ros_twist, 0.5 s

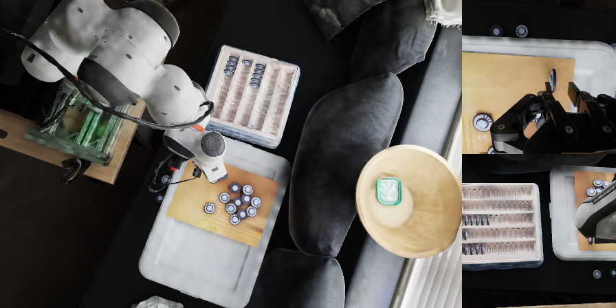R 357 -107 -123, -19 0 -98, -3 100 1, 32. Camera 553 -318 1200, -7 20 -98, 94 34 0

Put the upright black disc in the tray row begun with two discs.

twist: {linear: {x: -0.001, y: -0.001, z: 0.000}, angular: {x: 0.00, y: 0.00, z: 0.00}}
gripper: {position: 0.032}
